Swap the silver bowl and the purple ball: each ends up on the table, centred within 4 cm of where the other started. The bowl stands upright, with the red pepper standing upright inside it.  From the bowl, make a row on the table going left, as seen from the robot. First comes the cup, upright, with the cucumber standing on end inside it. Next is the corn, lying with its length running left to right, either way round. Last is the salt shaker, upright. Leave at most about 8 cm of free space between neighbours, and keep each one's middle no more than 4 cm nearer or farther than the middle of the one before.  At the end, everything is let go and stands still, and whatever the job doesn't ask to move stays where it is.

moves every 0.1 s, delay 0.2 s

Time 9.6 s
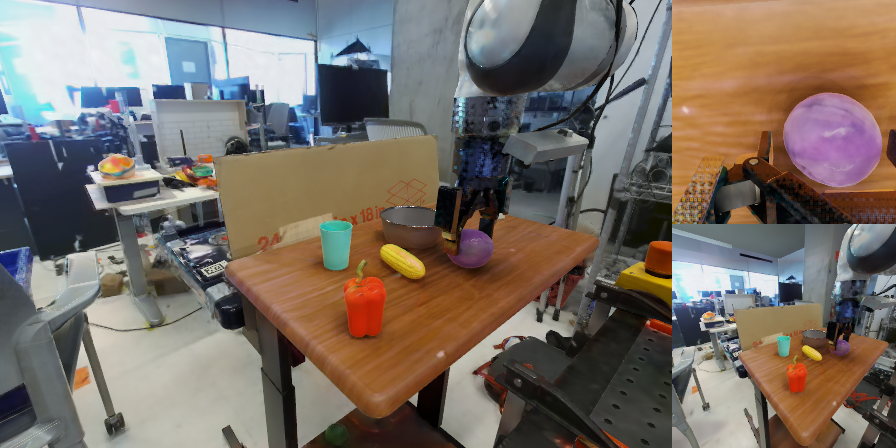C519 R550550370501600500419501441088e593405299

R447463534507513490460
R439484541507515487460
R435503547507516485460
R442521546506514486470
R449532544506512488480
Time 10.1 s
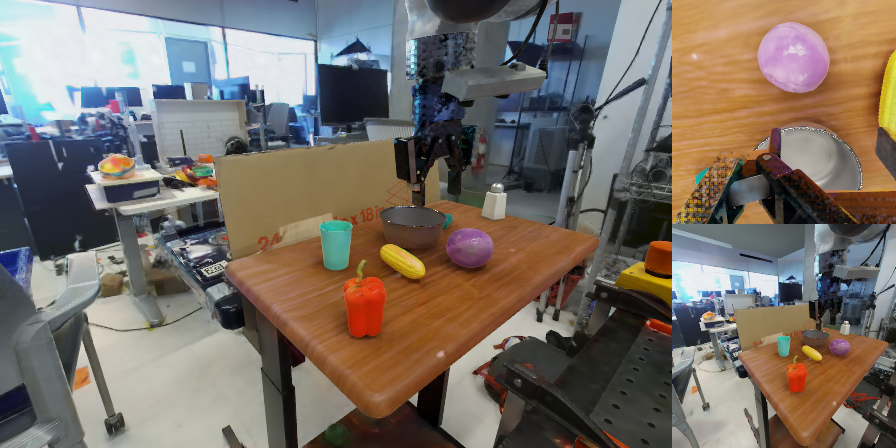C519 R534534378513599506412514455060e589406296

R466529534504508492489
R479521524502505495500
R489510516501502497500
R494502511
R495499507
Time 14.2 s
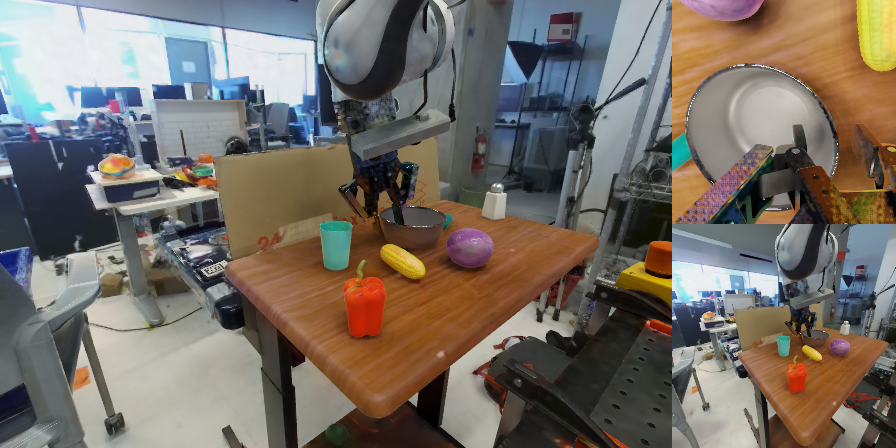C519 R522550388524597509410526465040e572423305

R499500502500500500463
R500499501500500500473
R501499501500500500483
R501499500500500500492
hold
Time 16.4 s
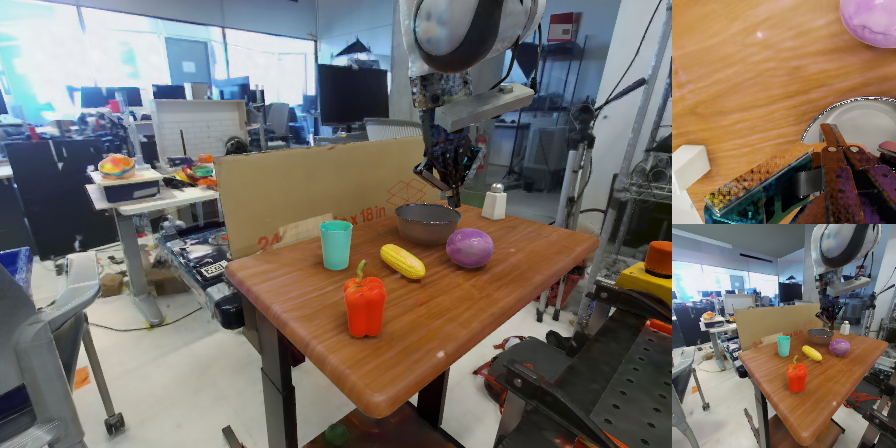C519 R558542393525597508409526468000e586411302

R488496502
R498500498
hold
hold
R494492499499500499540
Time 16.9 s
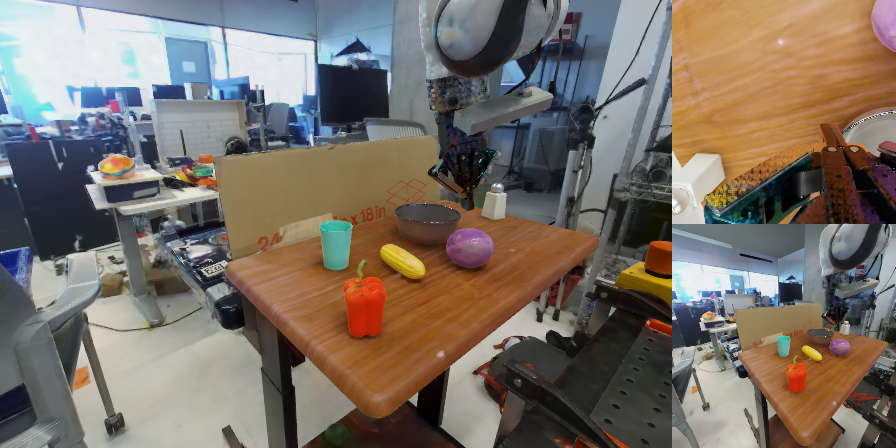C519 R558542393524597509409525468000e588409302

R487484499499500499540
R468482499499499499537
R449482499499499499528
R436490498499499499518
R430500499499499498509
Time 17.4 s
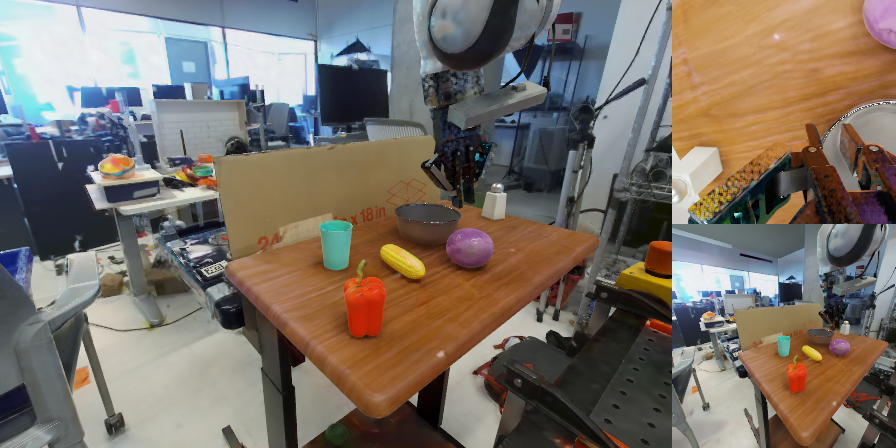C519 R552539394524597509409525467030e586411302

R439512501
R449520504
R468518505
R483511506
R492504504
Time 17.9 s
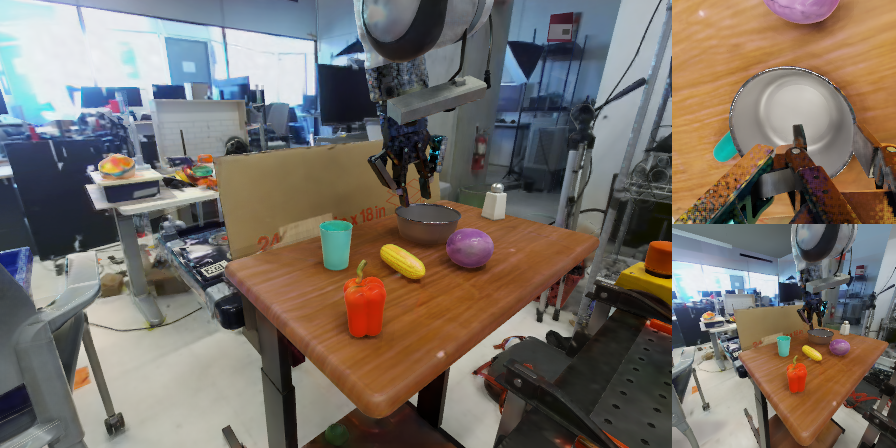C519 R532541392524597509410525465040e580416303

R495498502
R497496501
R497497500
R498498500
hold
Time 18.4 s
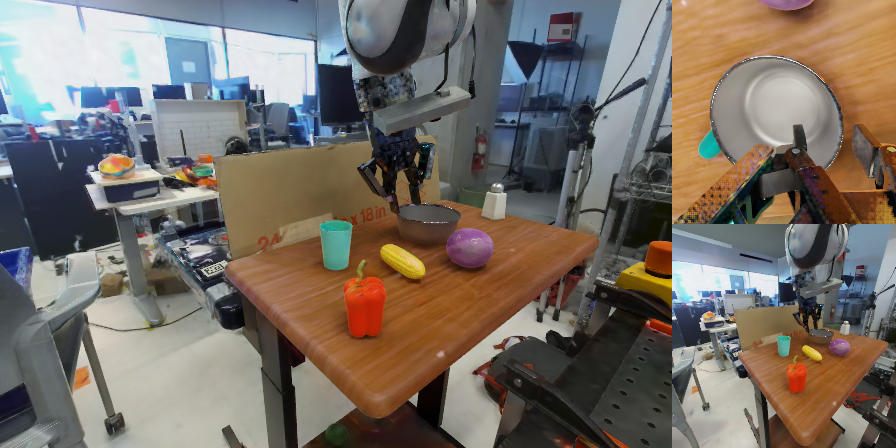C519 R530542393525596509410526466040e577419305

R498501500
R499502499
hold
hold
hold
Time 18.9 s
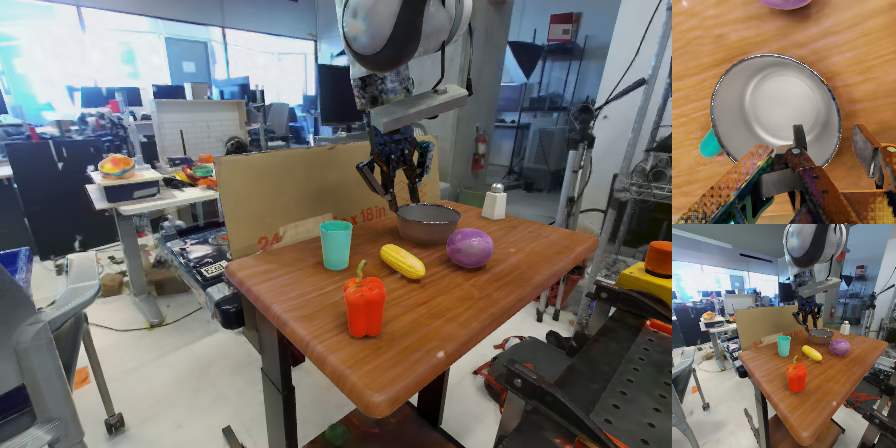C519 R530542393525596508410527466040e576419305

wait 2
R499509501
R498520501
R498526501
R497530502
R497522504
R497514505
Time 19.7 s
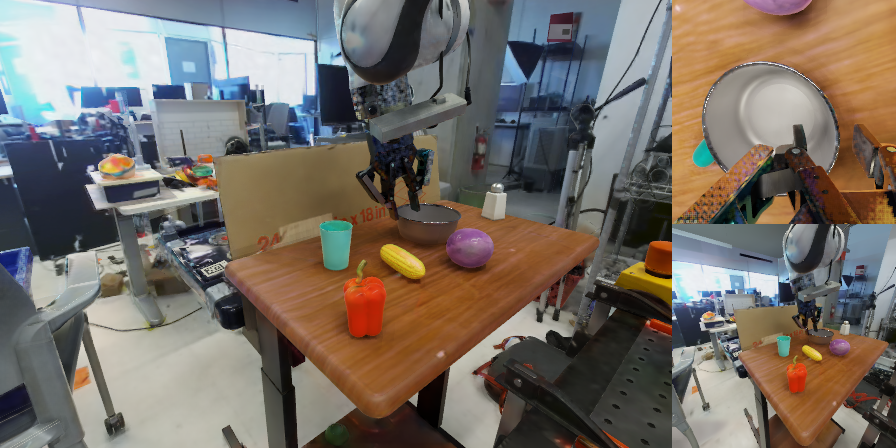C519 R530547392527596507410527466040e575421306

R497506506
R497501505
R497500505
R497501504
R498501503501499502460
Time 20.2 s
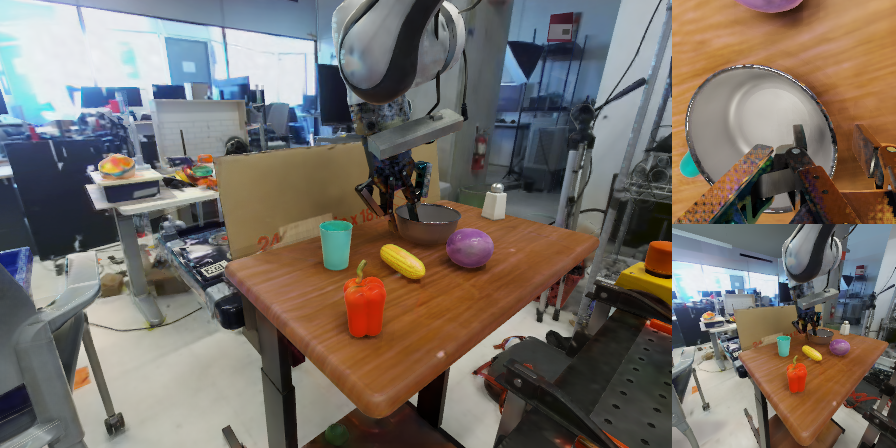C519 R529550392527596507410528466040e574423307

R499501502500499501460
R500501500500499501463
R501501499500499500473
R501501499500499500483
R501501499500499500493
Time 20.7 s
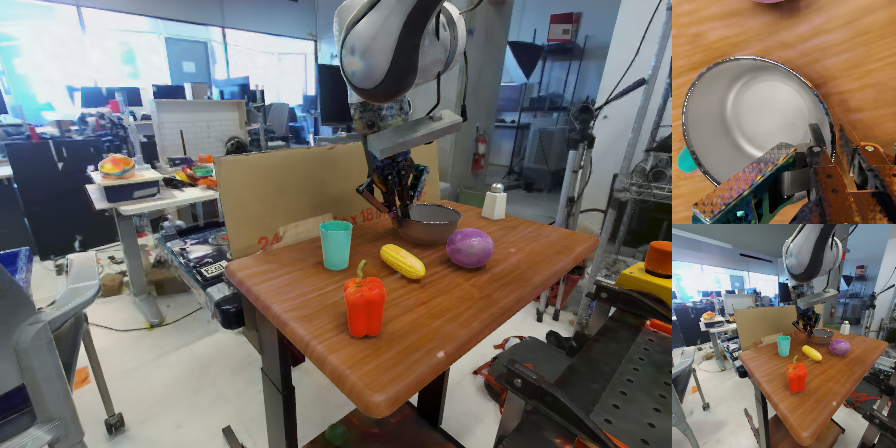C519 R529550394525596508410526466007e574423307

R501501499
R501501498
R501501498
R501501498
R501501498
R501501498
R501501498
R507489498
R512476497
R537470495
R561465493
R582470491
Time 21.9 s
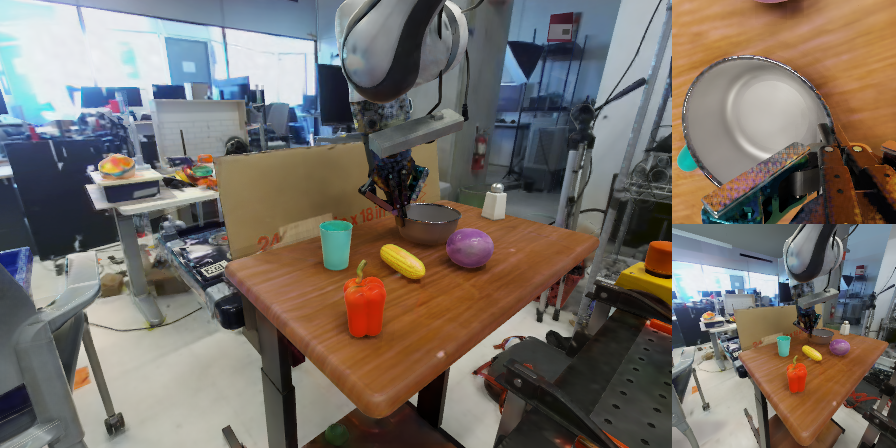C519 R530549393525597508410526466004e577421306

R594477487
R587489484
R576498482
R553506484
R534511488
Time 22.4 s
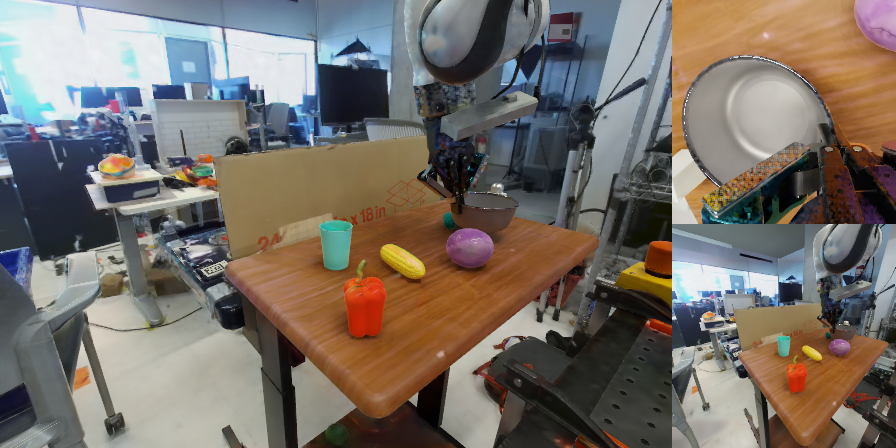C519 R559545393525597508410526466003e587411304

R517509492
R508506497
R505503501
R504503503
R503502504
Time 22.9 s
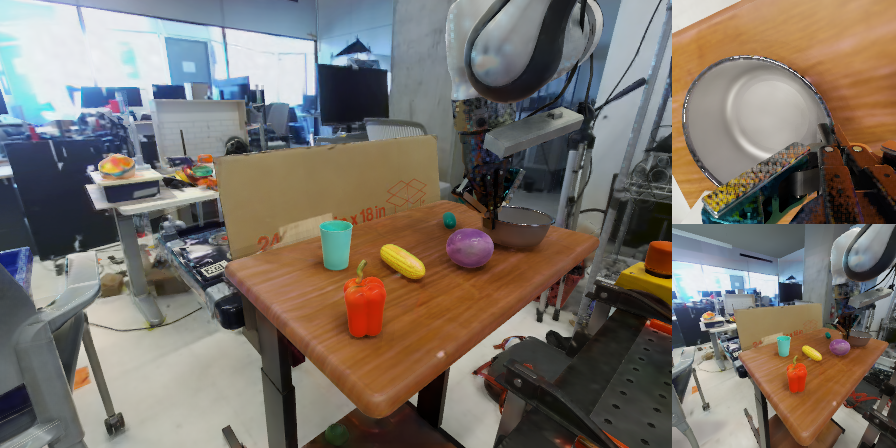C519 R567550389524597508409525466003e590409303

R503502504
R503501504
R503501504
R503501504
R503501504
R503501503
R503501503
R502501502
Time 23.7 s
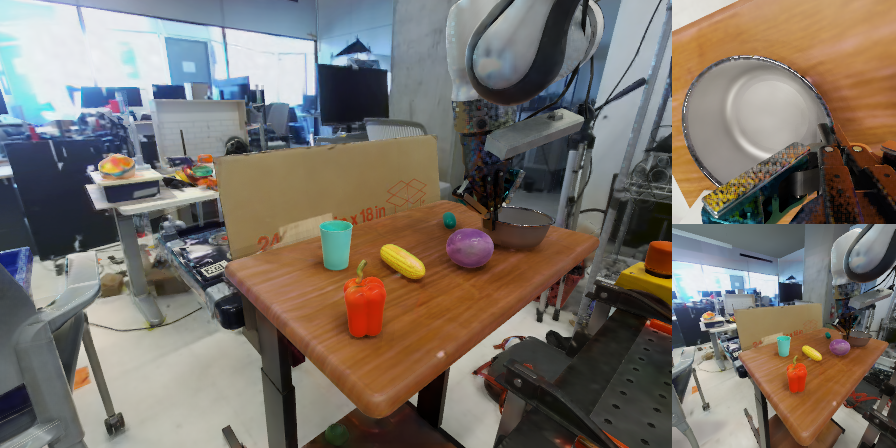C519 R568550389524597508410526465003e590409303

hold
hold
hold
hold
R500499500500500499530
R500498500500500499530
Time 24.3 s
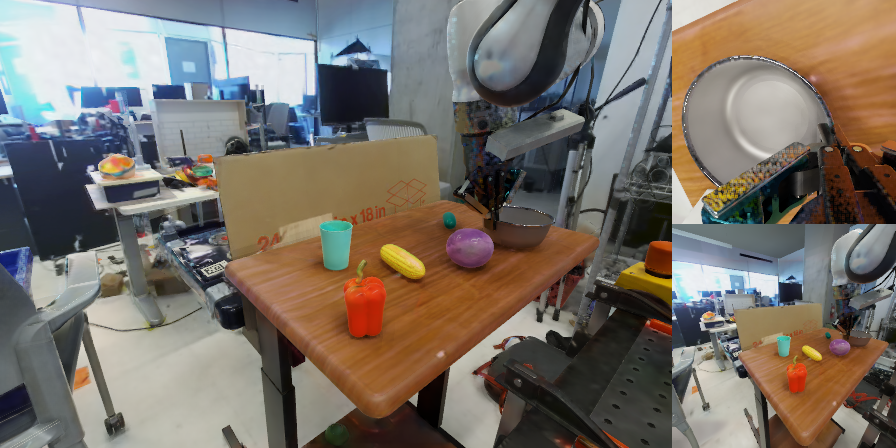C519 R568550390525597509410526465003e590409304

R498482498499499500529
R495465497499499501520
R484453484498494506540
R474446468495489510540
R463455449492484514540
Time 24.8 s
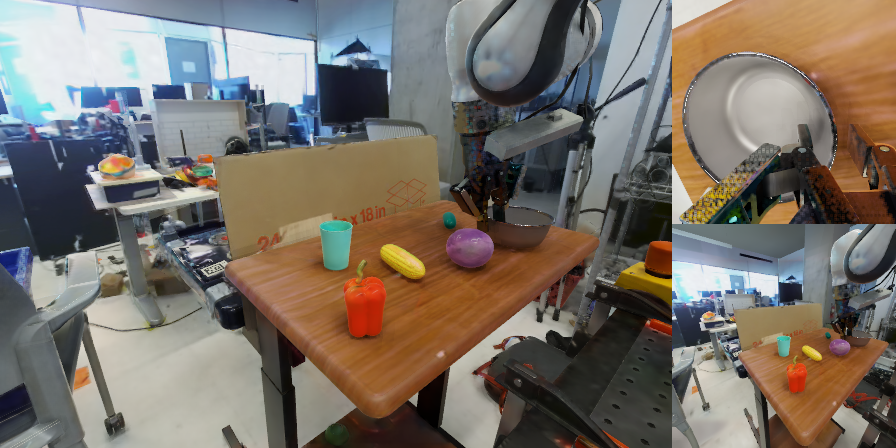C519 R567548391524597509410526465034e591408302

R456467433489481517540
R461484433488482517536
R468496441489483515527
R482498461493488511518
R492497477496493507508
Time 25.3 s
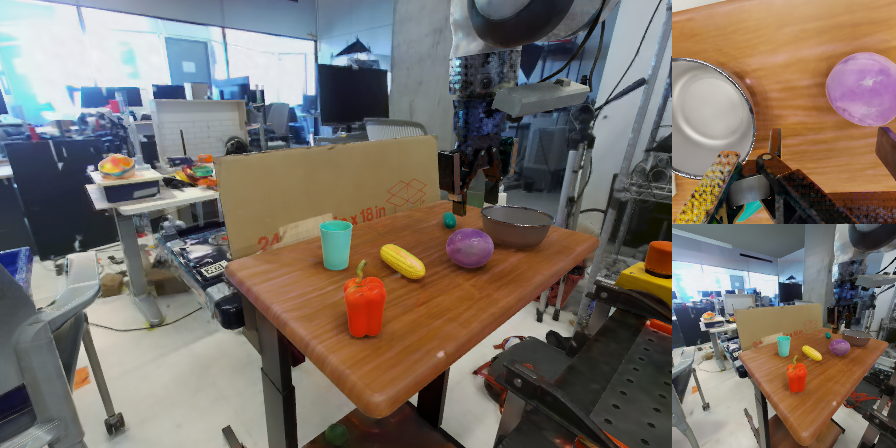C519 R552540374507600502416507447079e597402295

R498493488498496505500
R498490492499497504500
R498489492499498504500
R497489492499498504500
R498490492499499503500
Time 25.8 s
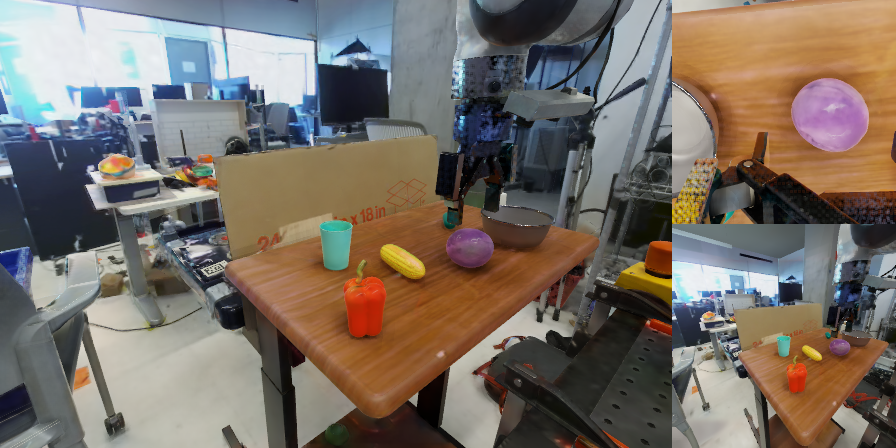C519 R551542370504600500418503442087e598401294

R499492494
R500495496
R501498498
hold
R501502500
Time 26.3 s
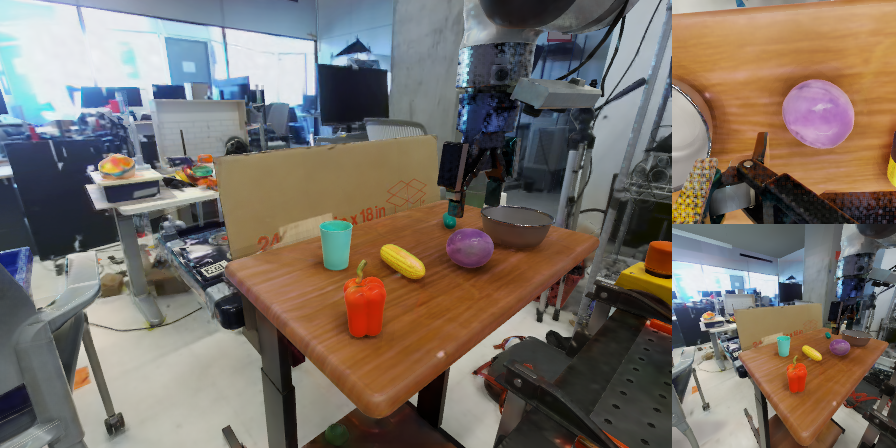C519 R550539369501600499419500442087e601399292

R500502500
R500502501
R499502501
R499502501
R499502501
R499502501
R499502501
R499501501
R499501502
R499500502
R499500502
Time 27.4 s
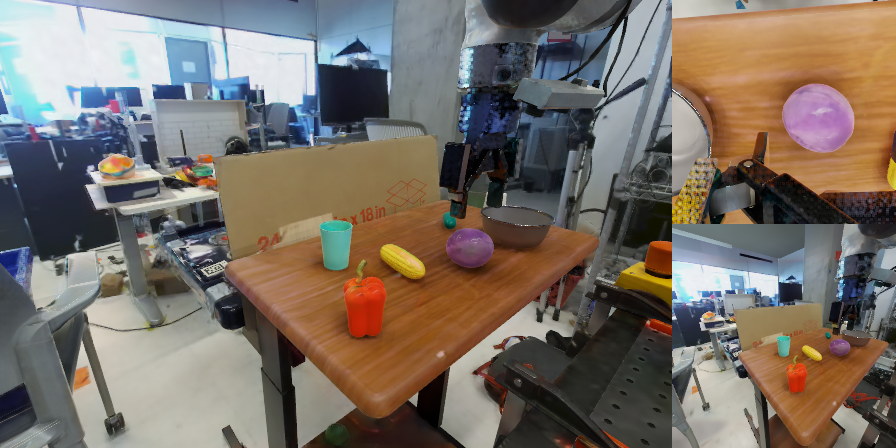C519 R551539368501600499419500442087e601399292

hold
hold
hold
hold
hold
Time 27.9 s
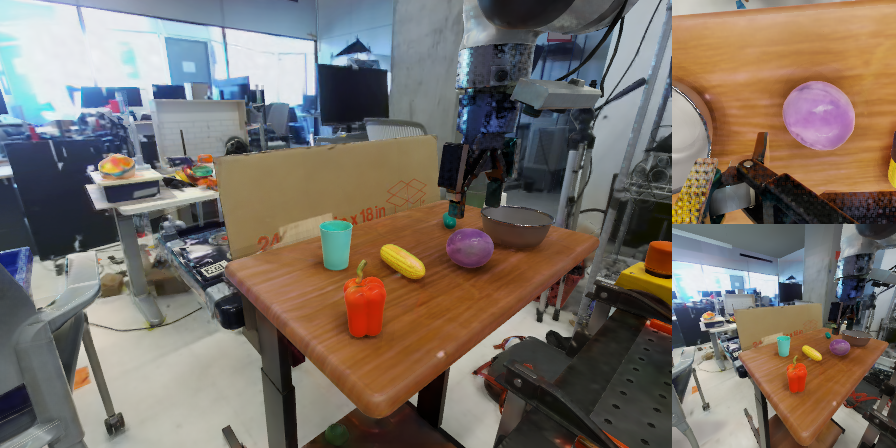C519 R551539369501600499419500442087e600400294

R500517499
R500535499
R500545500
R500550502
R500537504
R499521505502498502500
R498508506503498502500
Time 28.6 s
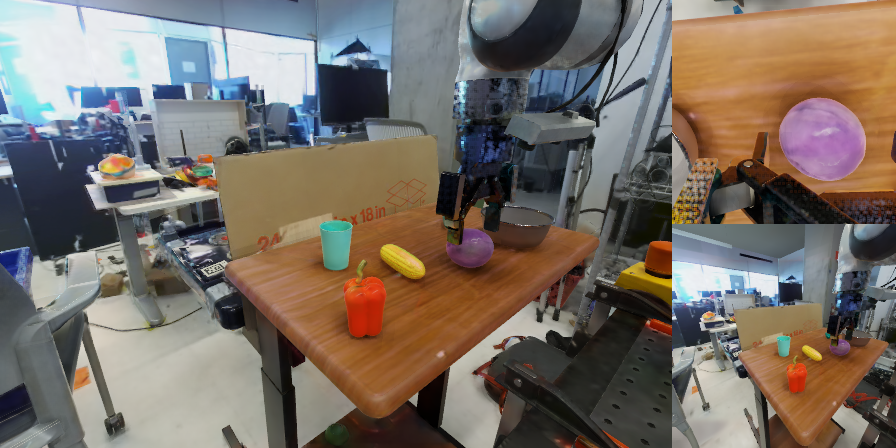C519 R551552367503600497418501443087e595403297

R498500506503498502500
R498497505502499502500
R499498504502499502500
R499498503502499502460
R500499501501499501460
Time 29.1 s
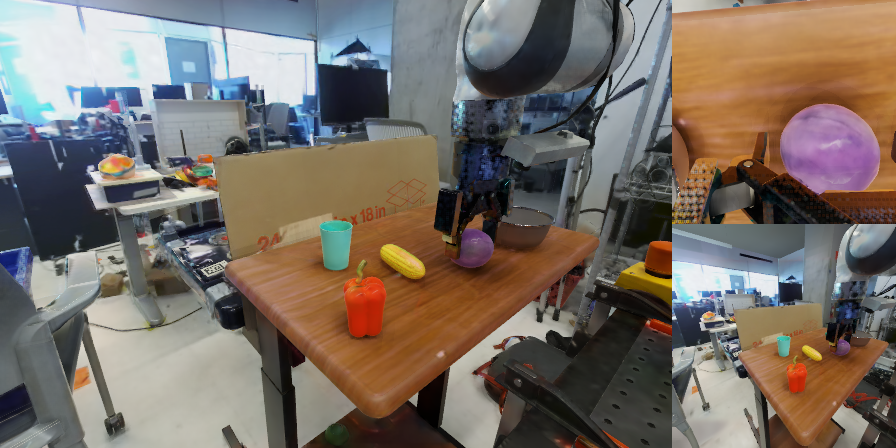C519 R551554368502600498419501442087e593406300

R501499499501500501460
R501500498500500500460
R502500497500500500460
R502500497500500500460
R502500497500500500460
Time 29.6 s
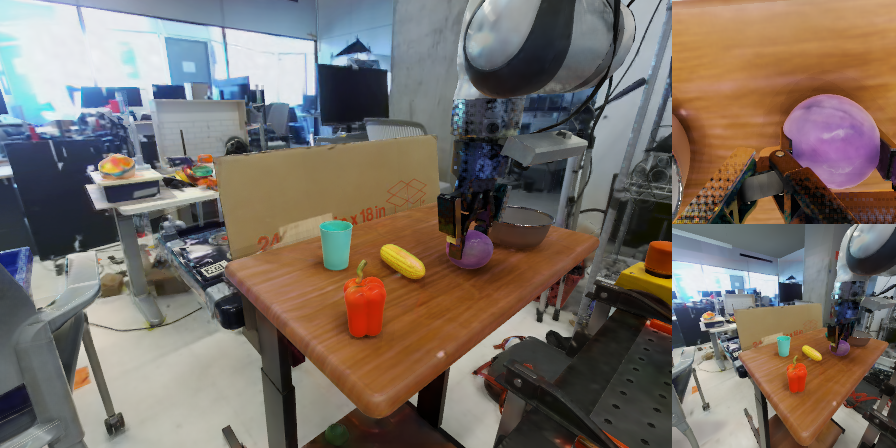C519 R550554369501600499419500441057e593406300

R501499498500500500460
R501499498
R501499498
hold
hold
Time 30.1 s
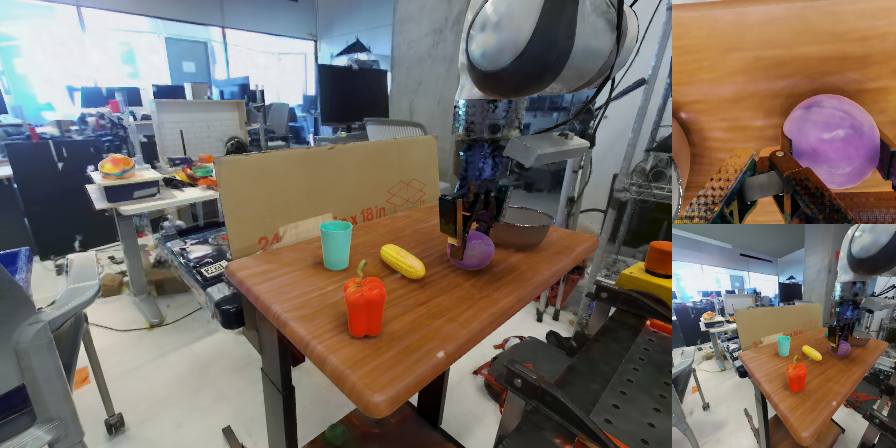C519 R551554369501600499419500441057e593405300

R497487504
R495475507
R483470525
R473469540
R465479555
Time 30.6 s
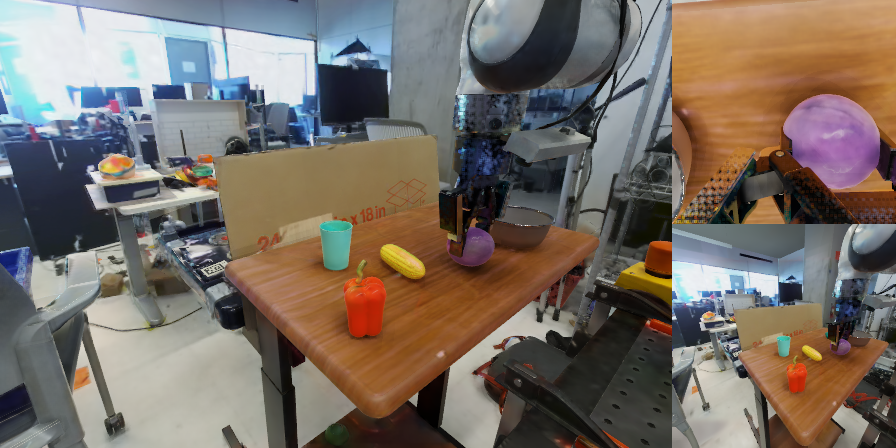C519 R549550370500600500419500441057e594405300

R462492564
R466512561498500497490
R469527555498500497490
R477536539498500497490
R483537527498500497490
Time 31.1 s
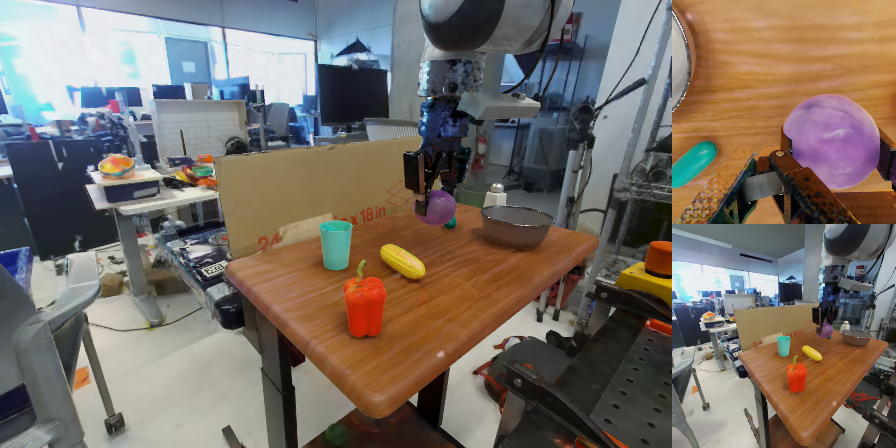C519 R538543387499600501419500441057e591409303

R489530516498500498490
R492521511
R494515509
R495512508
R495510508
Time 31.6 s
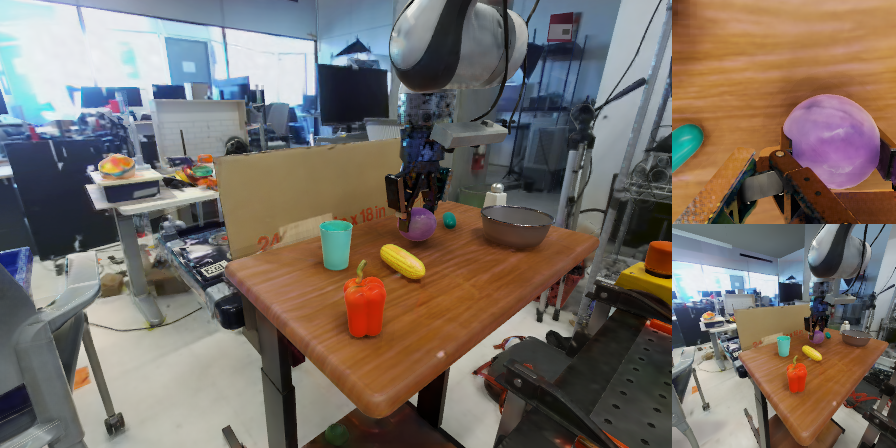C519 R535552392500600500419500441057e585417310

R495508508
R495507508
R495507508
R496506507
R496507507
R496506506
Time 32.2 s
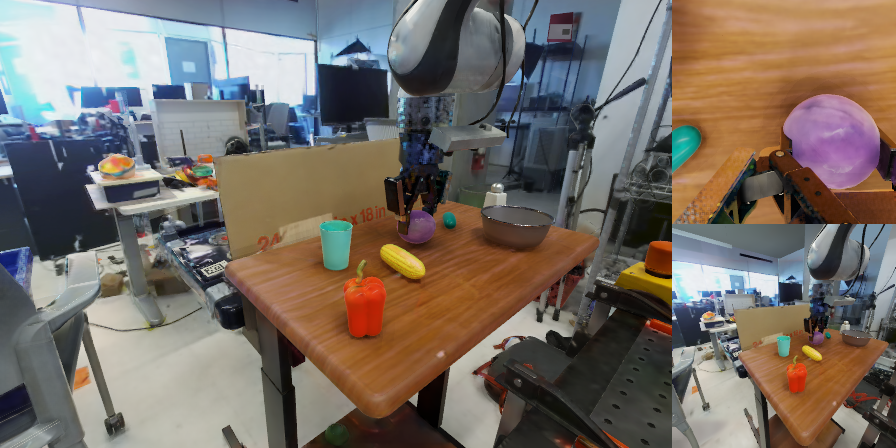C519 R534553392500600500419500441057e585418311

R497505504
R498503502
hold
R501501498
R502501498
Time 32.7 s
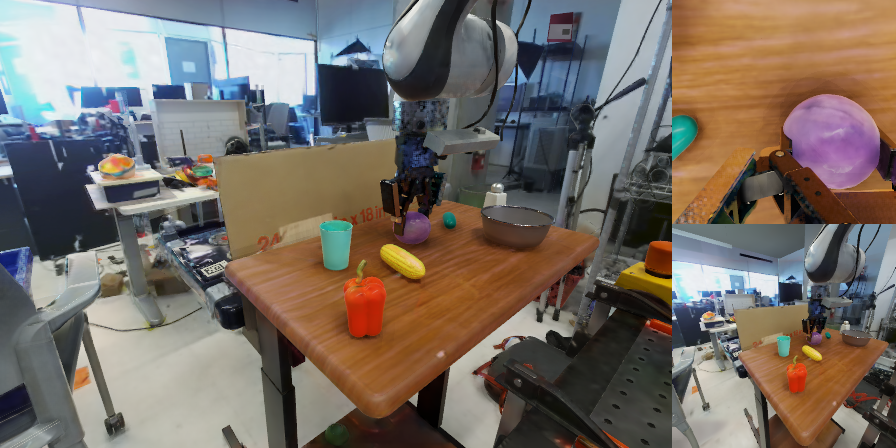C519 R533554394500600500419500441057e584419312

R502501497
R502501497
R502501497
R502501498
R502501498
R502501498
R502501498
R501500498499500499531
R501500498499500499531
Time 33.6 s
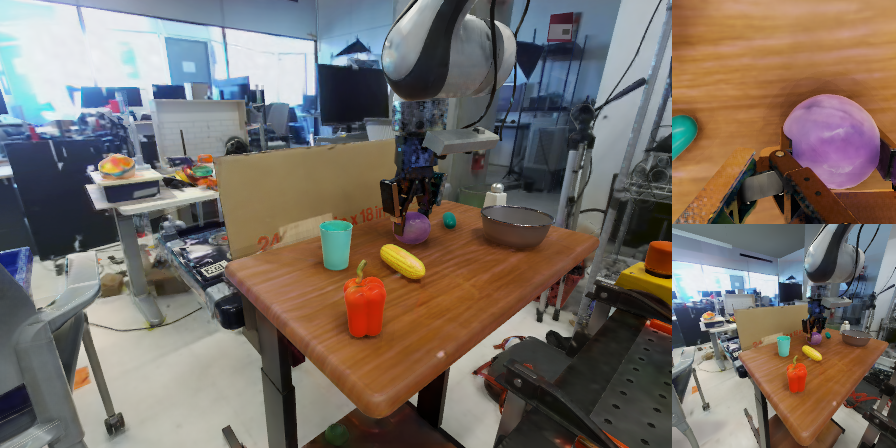C519 R533554394500600500419500441057e584420312

R501487498500500500531
R499472500501500500524
R495457493501501500515
R492446484501502500505
R487451466502505500477
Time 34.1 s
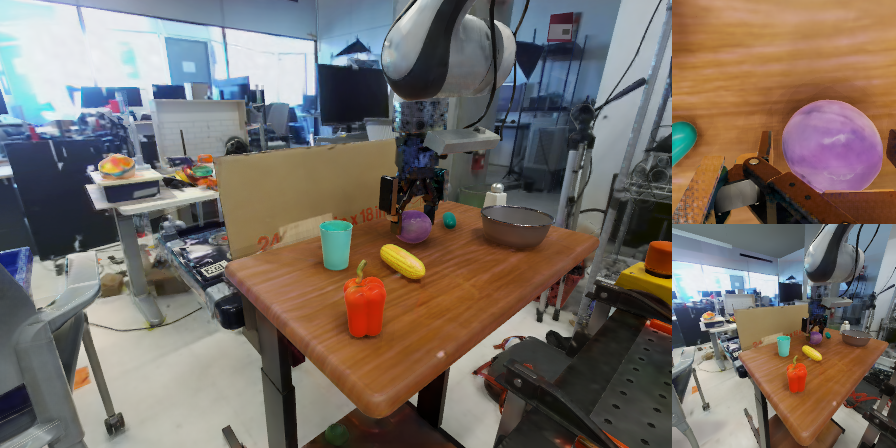C519 R533553393501600498419500441088e584418311

R484461450502507500478
R483481435503509499478
R484497428503509499485
R487505437504509499494
R490509447504508500500
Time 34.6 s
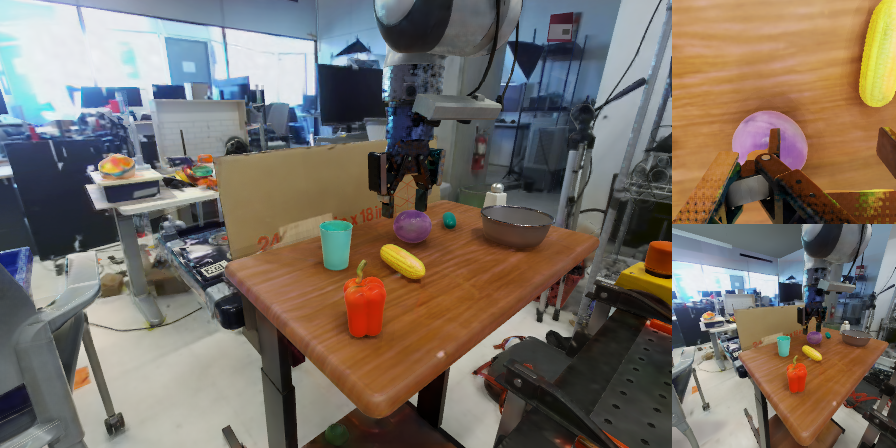C519 R526544377501600496415498447066e586412303

R497503469504506500500
R501496486505504500500
R504490497505503501500
R503488502505502501500
R503487502505502501500
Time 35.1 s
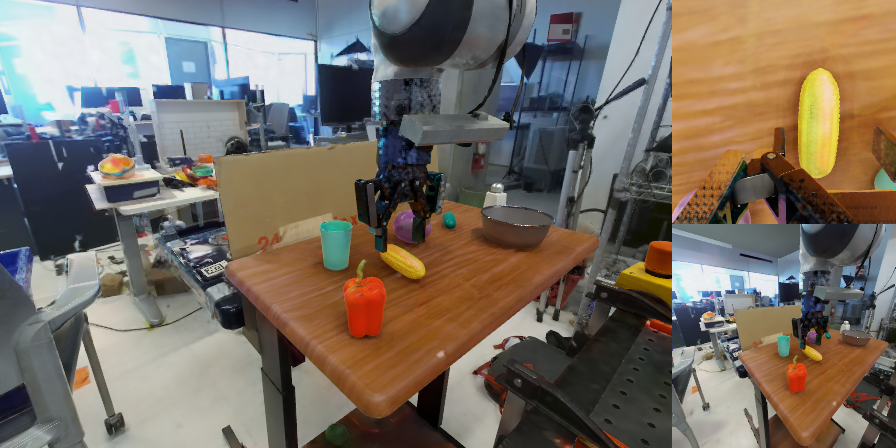C519 R523549363502600495413500452065e584409298

R503488502505501501500
R503490501504501501500
R503493499
R502497499
hold
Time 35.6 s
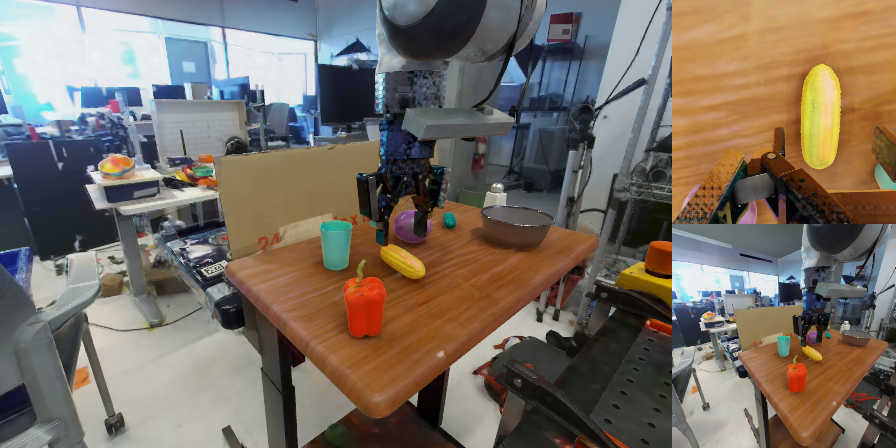C519 R523546364501600499412500453065e586408297

hold
R499502501
R499502502
R498502502
R498502502
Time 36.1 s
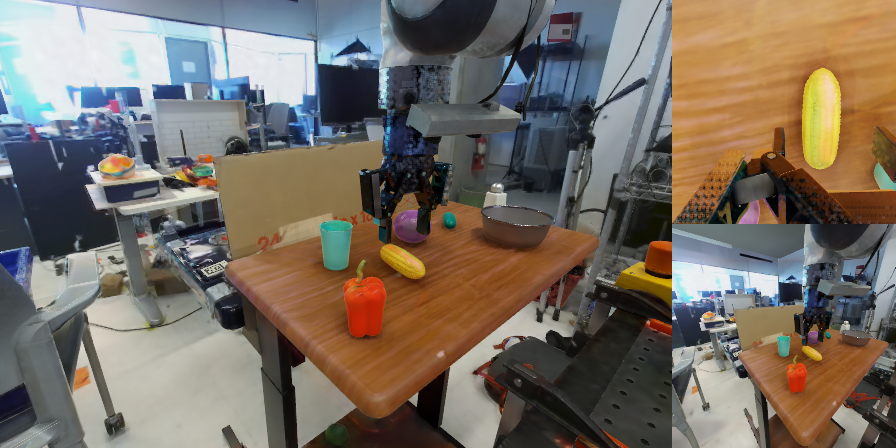C519 R524546363501600500412500453065e587407296

R498502502
R498502502
R498502502
R498502502
R498502502
R498501502
R499501501
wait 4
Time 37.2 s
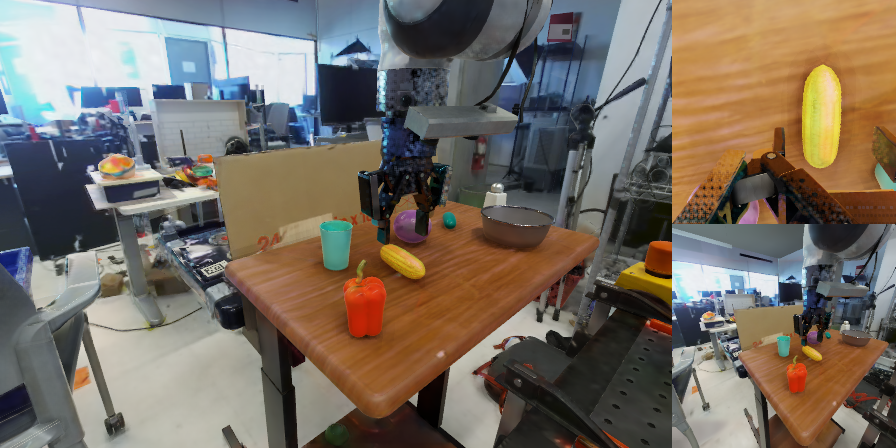C519 R523546364501600500412501453065e585408297

R500511499
R500523499
R500530499
R500533499
R498524499
R497513499
R495504499
R495499499
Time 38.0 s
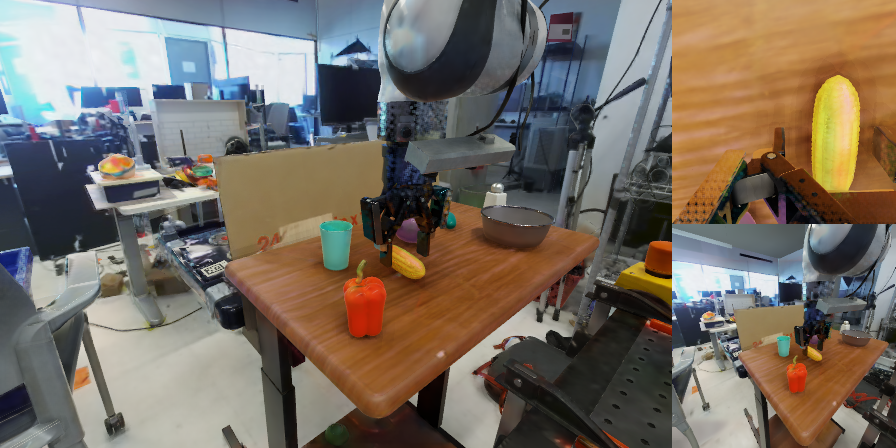C519 R525556364503600500412503453065e582411299

R496498498
R496499497
R497500497499500502460
R499500498499500501460
R501500500499500501460
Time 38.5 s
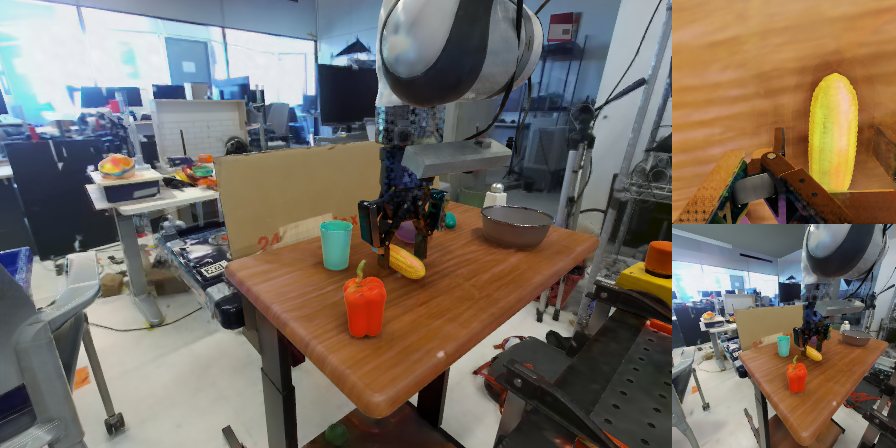C519 R523556364502600500412502453063e581412299

R502499500499500500460
R502499500500500500460
R501499500500500500467
R500499499500500500470
R500499499500500500470
